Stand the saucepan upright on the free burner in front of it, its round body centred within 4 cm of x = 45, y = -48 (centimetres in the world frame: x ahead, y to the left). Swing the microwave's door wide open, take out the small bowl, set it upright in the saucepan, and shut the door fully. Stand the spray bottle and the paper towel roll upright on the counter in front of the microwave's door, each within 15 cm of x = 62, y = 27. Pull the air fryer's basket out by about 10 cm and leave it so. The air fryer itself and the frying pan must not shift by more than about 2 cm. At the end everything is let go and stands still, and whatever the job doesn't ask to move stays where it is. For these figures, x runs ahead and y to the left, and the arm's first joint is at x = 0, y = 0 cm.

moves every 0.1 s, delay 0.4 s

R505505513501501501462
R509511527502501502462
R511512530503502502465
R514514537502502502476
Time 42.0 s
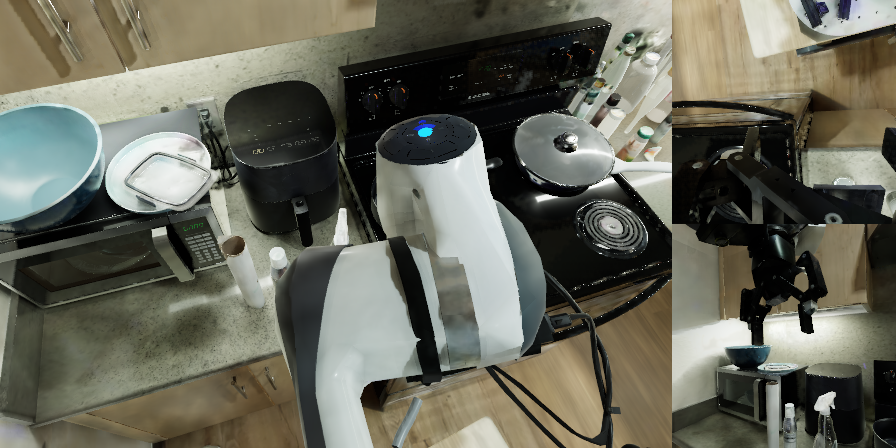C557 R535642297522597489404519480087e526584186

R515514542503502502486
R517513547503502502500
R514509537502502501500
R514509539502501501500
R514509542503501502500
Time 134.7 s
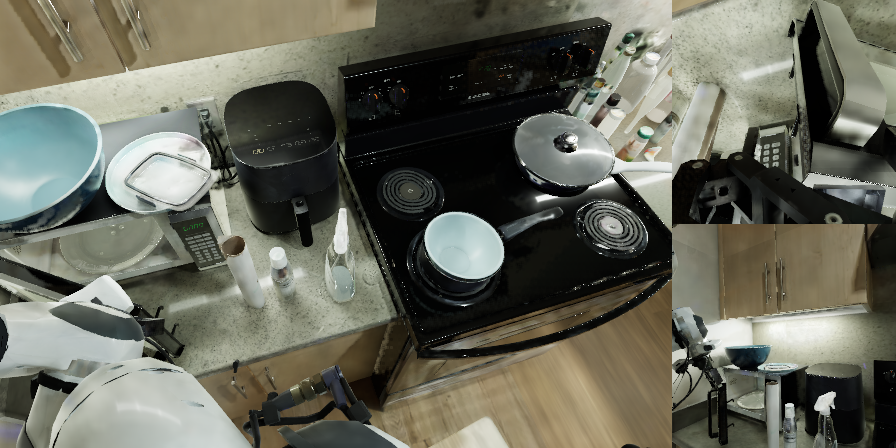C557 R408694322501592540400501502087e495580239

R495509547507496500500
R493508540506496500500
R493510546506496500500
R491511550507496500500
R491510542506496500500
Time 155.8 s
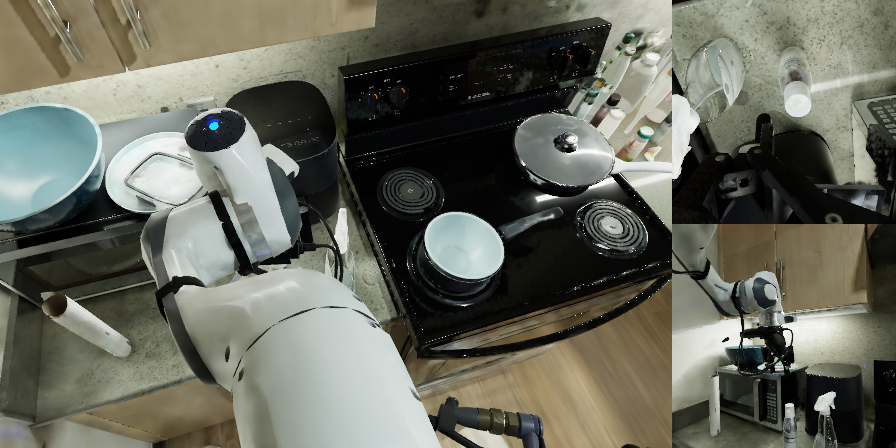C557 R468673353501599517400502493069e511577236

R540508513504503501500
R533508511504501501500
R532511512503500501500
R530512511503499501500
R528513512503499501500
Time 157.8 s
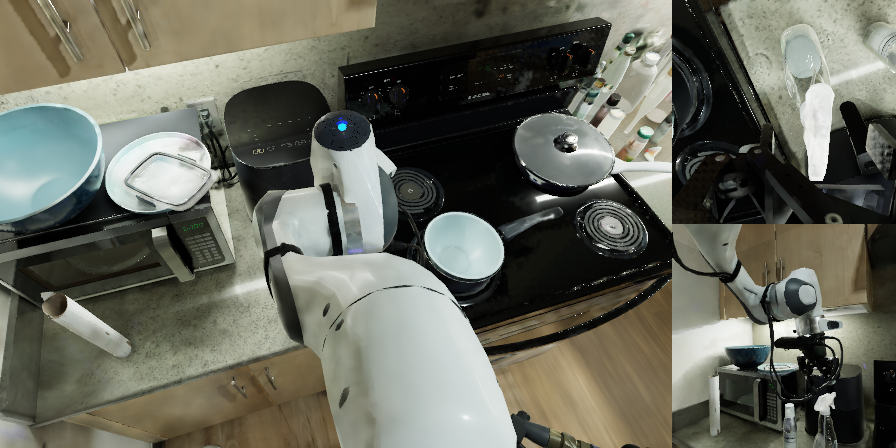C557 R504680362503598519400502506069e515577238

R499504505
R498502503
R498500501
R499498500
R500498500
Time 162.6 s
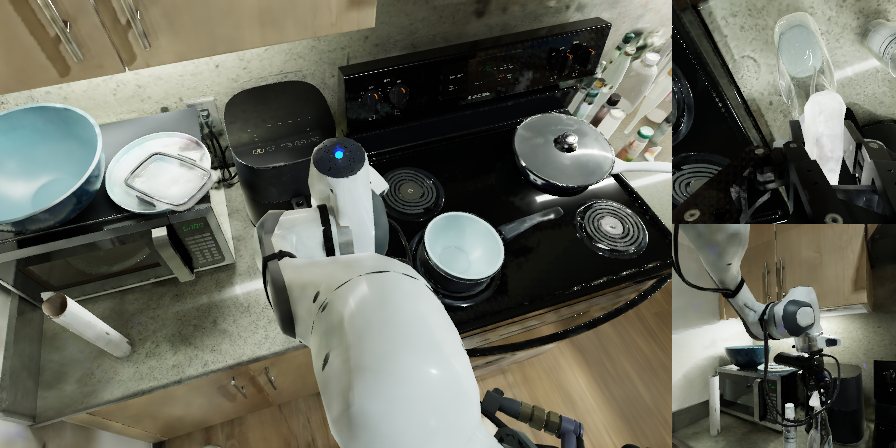C557 R501691362501598521400499506032e513578242

R477489455501497499490
R471489460501496499490
R467489465501497499490
R465489470501497499490
R462490474501497499490
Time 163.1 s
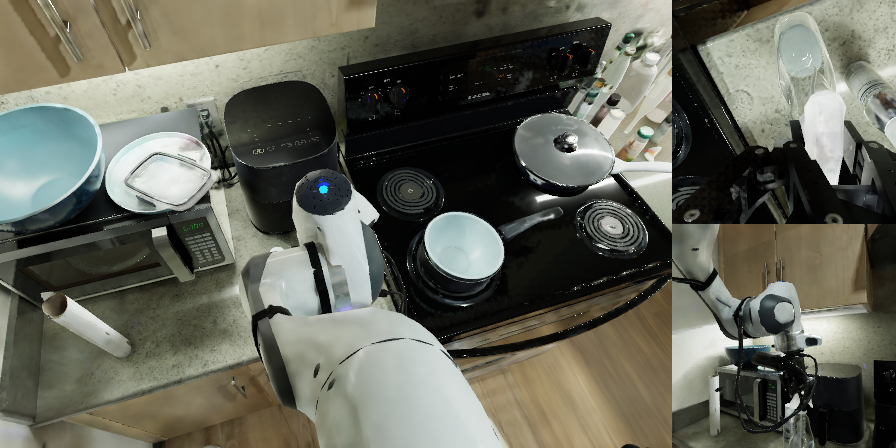C557 R495690346500598519400500504032e517576229

R461490478501497499490
R459490480501497499490
R457490484501497499490
R456491487500497499490
R455491490500497499490
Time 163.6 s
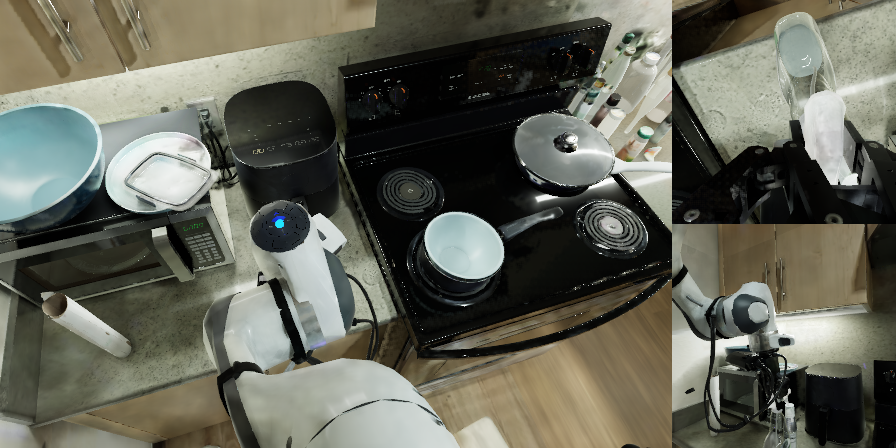C557 R481690334499598520400499501032e518575221

R468491495
R466491501500498499490
R462492506499498499490
R455492508499498498490
R462493508
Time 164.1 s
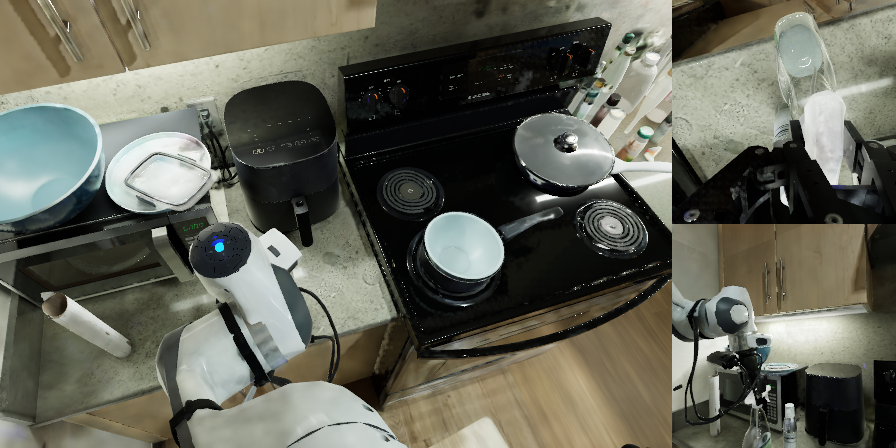C557 R465690328498598521400499497032e516575220

R460494509499498498490
R459494511499498498490
R455494512499498498490
R463494511499498497490
R461494512499498497490
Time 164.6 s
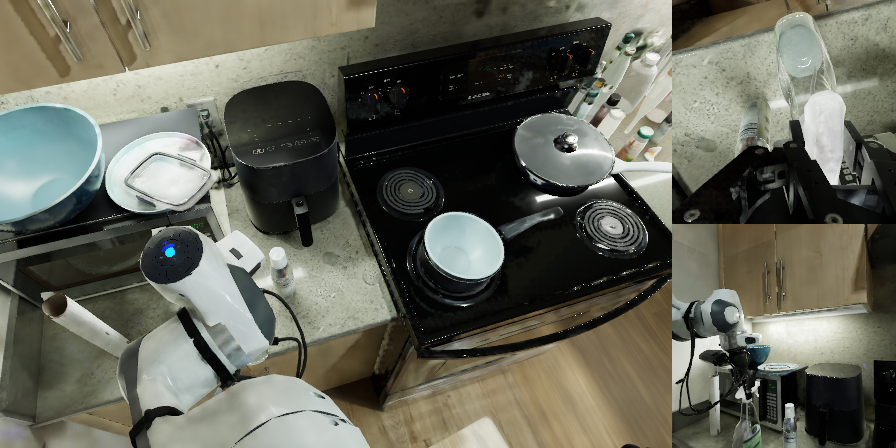C557 R451689327497598521400498495032e513575224

R459494513499498497490
R454493514500498497490
R463493513500498497490
R461493513500498497490
R460493514499498497490
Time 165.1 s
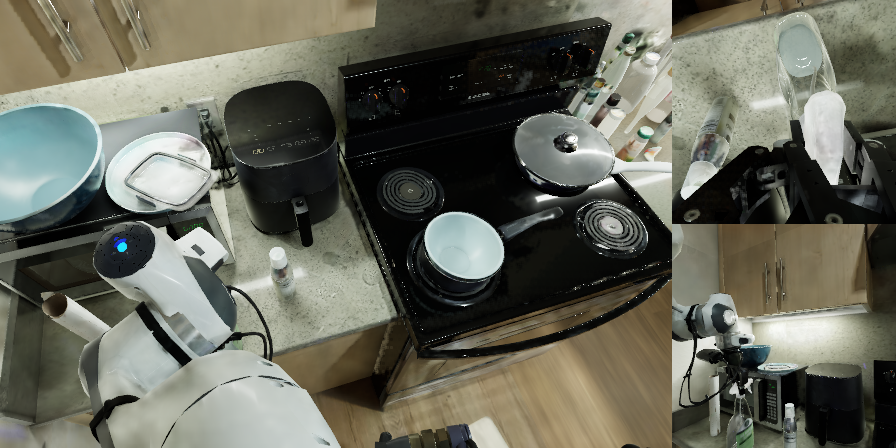C557 R437689328496598521400498492032e507576231

R455493514500498497490
R462493513500498497490
R465498512500499497490
R469501512500499497490
R472502512500499496490
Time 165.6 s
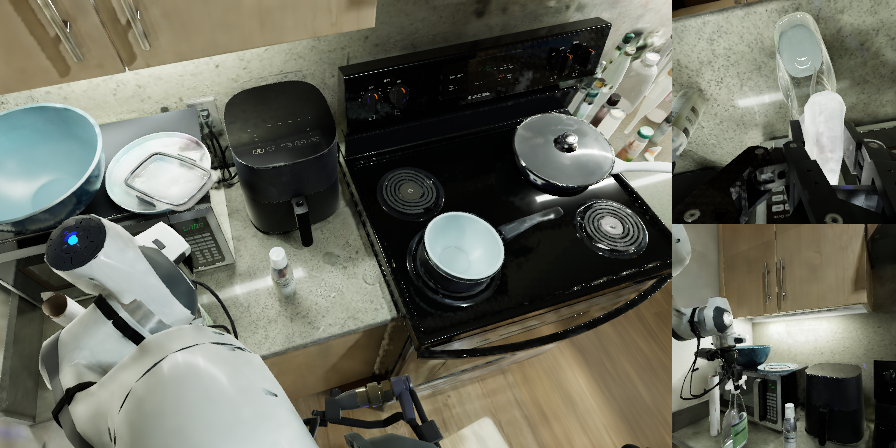C557 R422689330495598520401497490032e501578238

R475502511500499496490
R479500510500499497490
R486501509501499497490
R492501508501500497490
R496502507501500497490
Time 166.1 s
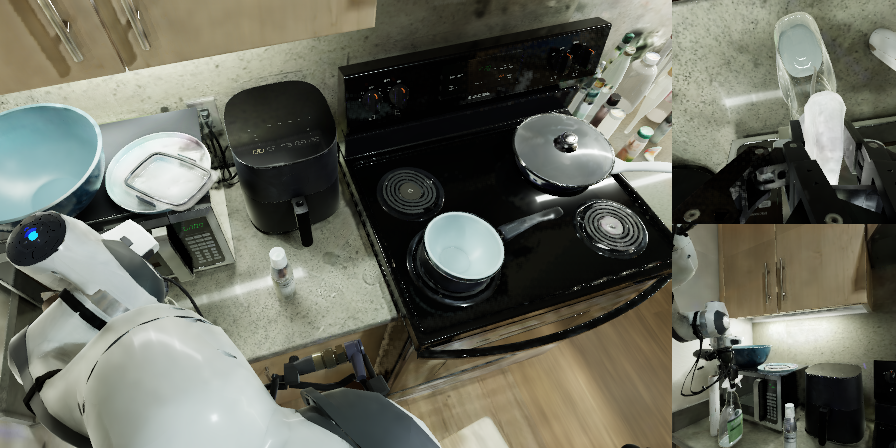C557 R410691331495598520401497488032e495581245

R497502507501500497490
R497502507502499497490
R496502507502499498490
R496500507
R496499507
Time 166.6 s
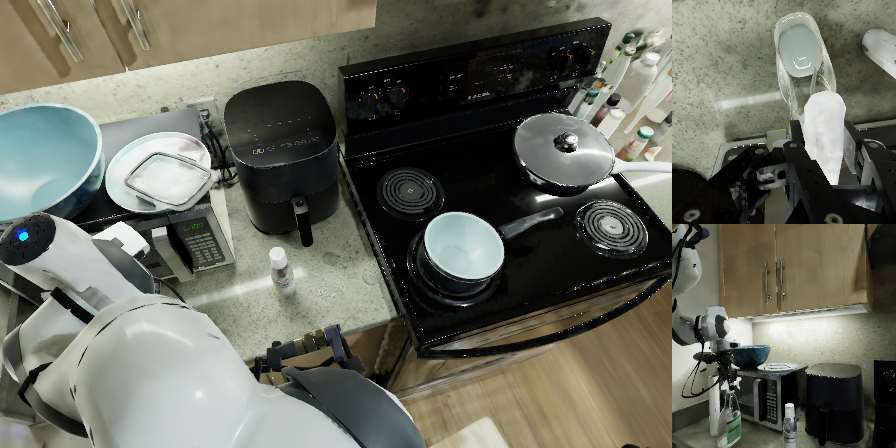C557 R406694332496598519401498488032e492584249

R497498506
R497498506
R497498506
R497498506
R497498506
R498498505
R499498504
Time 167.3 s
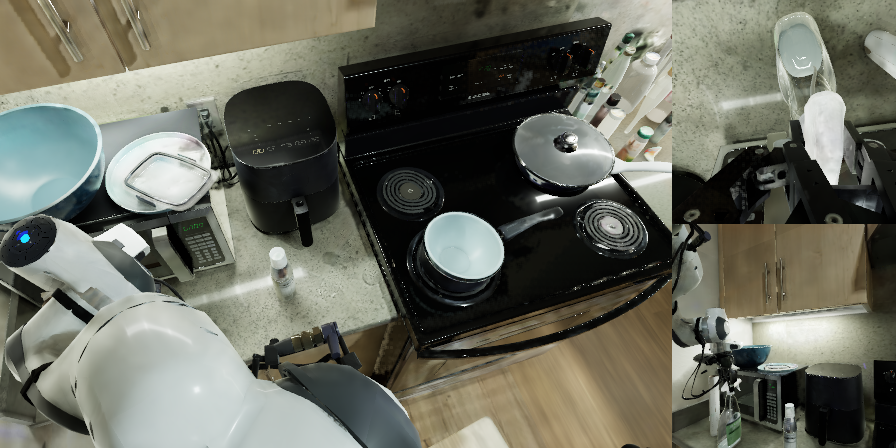C557 R405696332496598519401499487032e491584250

R501498502
R501498501
R502498499
R502498499
R502498498
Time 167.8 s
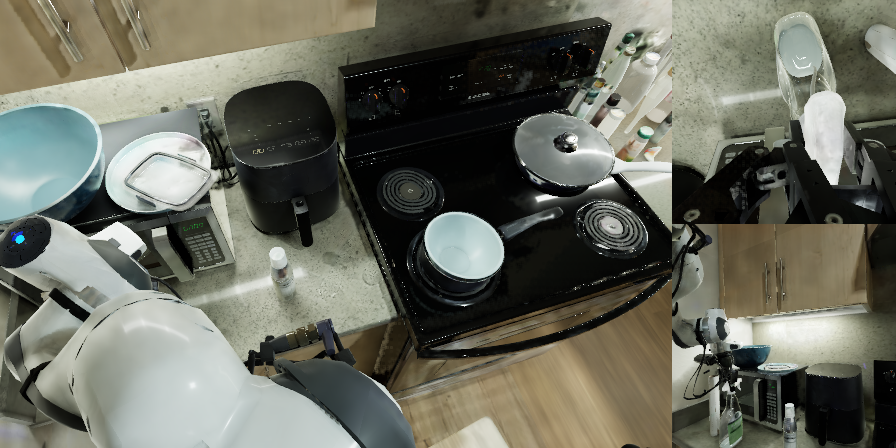C557 R404696334497598520401499487032e490585250

R502498498
R502498498
R502499498
R502498498
R501498499
R501498499
R501498499
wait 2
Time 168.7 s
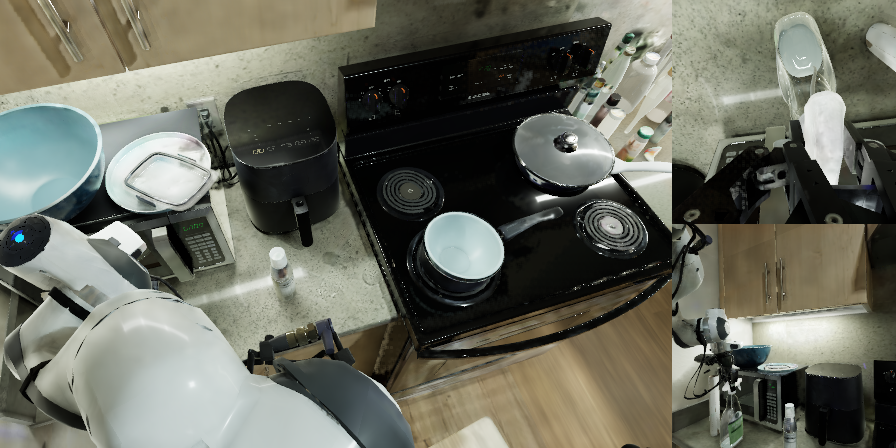C557 R404696334497598520401500487032e490585250

hold
hold
hold
hold
R501501499500500500539
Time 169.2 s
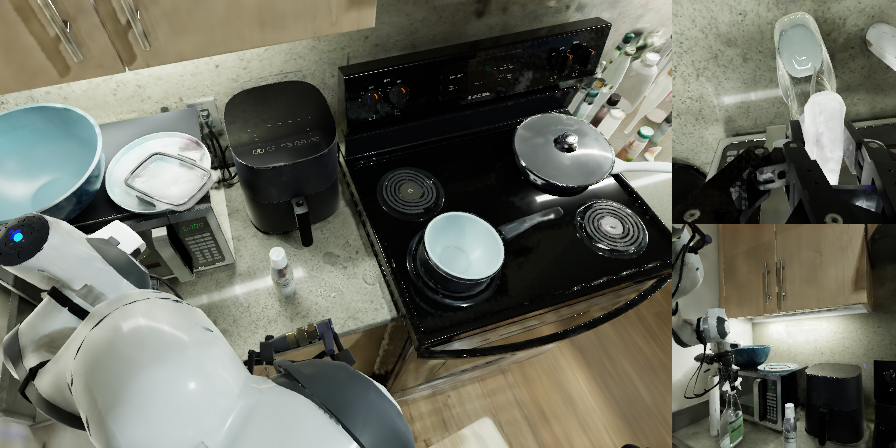C557 R404695334497598520401500487032e490585250

R501501499500500500538
R501501499500500500539
R501502499500500500529
R501504498500500499520
R501505498499500499510
R501504499
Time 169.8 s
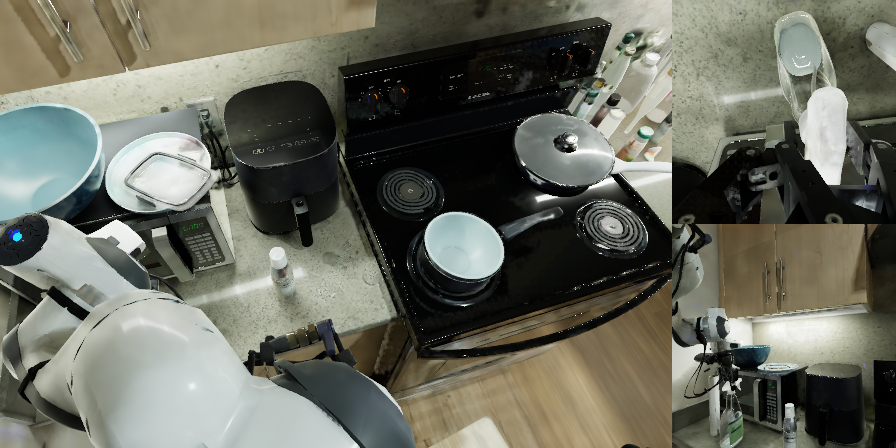C557 R404695334497598520401500487045e490585250

R500503500
R499502501
R499501501
R499501501
R499501501
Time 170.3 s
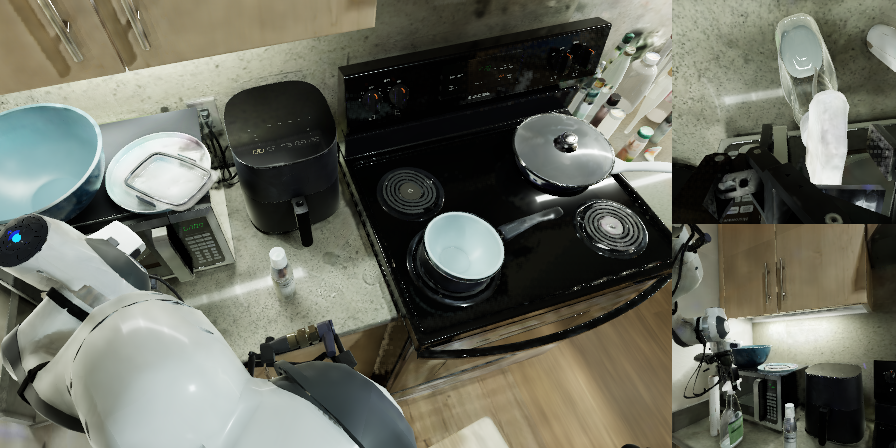C557 R405695333498598520401500487070e491585250

R499501502
R499483498
R499465494
R503443492500500501490
R506427489501500502490
R518440498500498503492
R528461508500497504500
R537482518500496504500
R532497517499496504500
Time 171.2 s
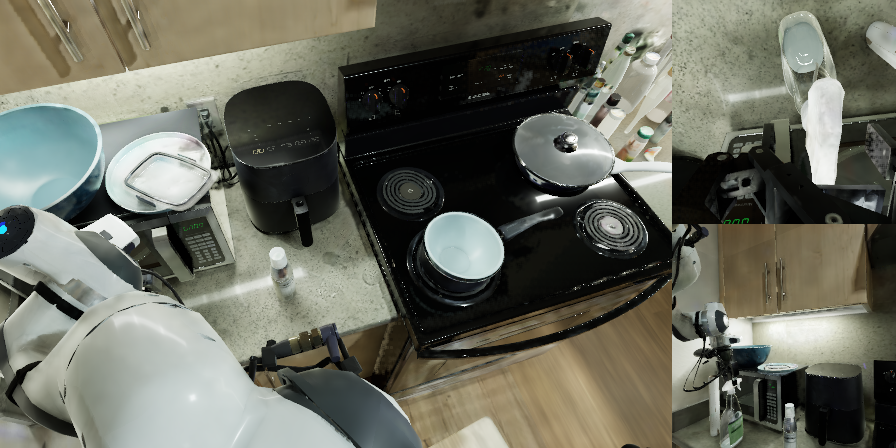C557 R405687333499598521401501488064e492583248

R532502519500496505500
R530502521501495506500
R533500523502495506500
R527498518502496506500
R528498519502496506500
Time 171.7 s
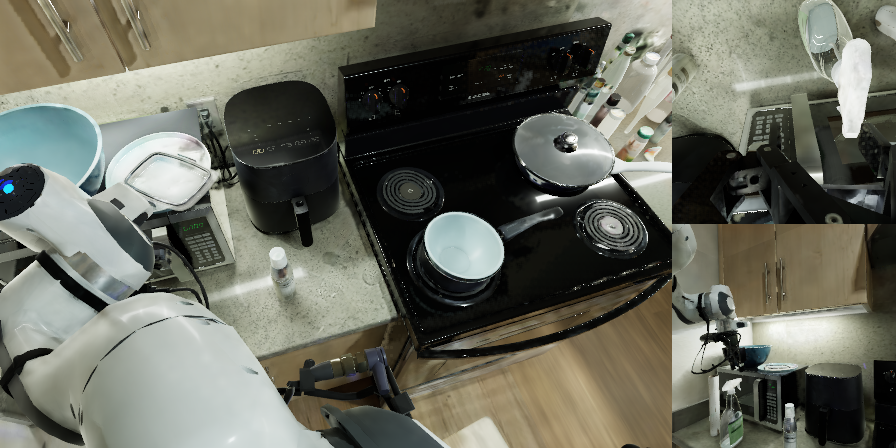C557 R415674338497598522401500487060e499580242

R529498520502495506500
R534498524503495507500
R528498519503496506500
R529499520503496506500
R529501520503496506500
